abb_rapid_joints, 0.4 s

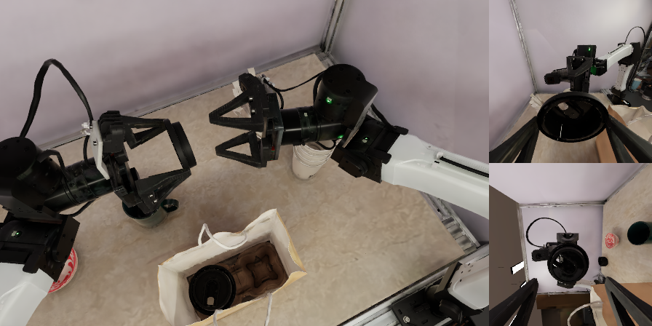R joints 25 98 77 21 -47 90, 397 -74 341, 30 95 -1, -1 -1 -100, 94. L joints -29 116 102 12 61 1, 401 5 347, -1 -100 -2, -100 1 2, 90. Camera 153 -1 762, 39 -18 -90, -42 -91 0
T_ROB_R: MoveAbsJ [25.1,98.3,76.8,20.8,-47.2,89.9], vmax, fine, tool0;
T_ROB_R: g_MoveTo 94.2;
T_ROB_L: MoveAbsJ [-29.4,115.6,101.7,12.1,60.8,0.6], vmax, fine, tool0;
T_ROB_L: g_MoveTo 89.7;

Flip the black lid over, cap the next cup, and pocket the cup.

T_ROB_R: MoveAbsJ [25.9,99.1,78.1,20.3,-46.5,89.9], vmax, fine, tool0;
T_ROB_R: g_MoveTo 94.6;
T_ROB_L: MoveAbsJ [-29.4,115.6,101.7,11.8,60.8,0.9], vmax, fine, tool0;
T_ROB_L: g_MoveTo 85.9;
